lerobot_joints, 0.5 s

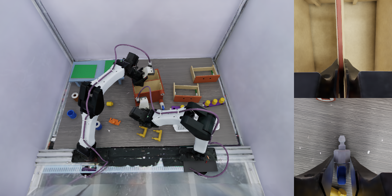R joints 63 103 55 -15 32 44, 225 0 24, 64 12 -75, 21 -98 2, 24. L joints -29 126 110 -48 29 47, 421 7 112, 11 -62 -78, -99 -14 -3, 8. Camera -164 -24 929, 51 0 -86, -1 -100 -1
{"right_j1.pos": 63.1, "right_j2.pos": 102.5, "right_j3.pos": 54.8, "right_j4.pos": -14.7, "right_j5.pos": 32.0, "right_j6.pos": 43.7, "right_grip.pos": 26, "left_j1.pos": -28.6, "left_j2.pos": 125.6, "left_j3.pos": 110.2, "left_j4.pos": -47.5, "left_j5.pos": 29.3, "left_j6.pos": 47.0, "left_grip.pos": 8}

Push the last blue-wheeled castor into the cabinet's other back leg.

{"right_j1.pos": 64.2, "right_j2.pos": 108.4, "right_j3.pos": 61.2, "right_j4.pos": -12.7, "right_j5.pos": 36.8, "right_j6.pos": 44.6, "right_grip.pos": 0, "left_j1.pos": -28.7, "left_j2.pos": 125.0, "left_j3.pos": 108.8, "left_j4.pos": -46.7, "left_j5.pos": 27.9, "left_j6.pos": 47.4, "left_grip.pos": 0}
